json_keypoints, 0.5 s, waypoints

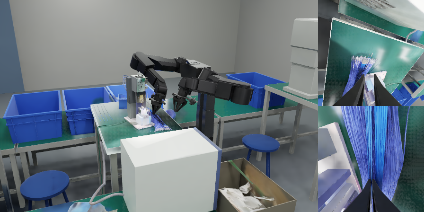R 330 74 43, 32 1 -95, -95 0 -32, 2. L 276 333 150, 38 1 -93, 86 35 36, 15. Camera 891 1754 739, -32 -88 -34, -94 34 0
{"right": {"points": [291.5, 72.7, 157.0, 340.4, 73.9, 46.8, 319.2, 73.9, 39.7]}, "left": {"points": [230.8, 331.8, 261.3, 291.3, 339.3, 156.5, 261.3, 327.0, 144.0]}}

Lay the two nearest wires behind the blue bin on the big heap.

{"right": {"points": [291.2, 72.2, 160.8, 347.0, 72.7, 53.0, 311.5, 72.8, 41.1]}, "left": {"points": [230.8, 331.8, 261.2, 291.5, 339.4, 156.5, 261.0, 326.9, 143.9]}}
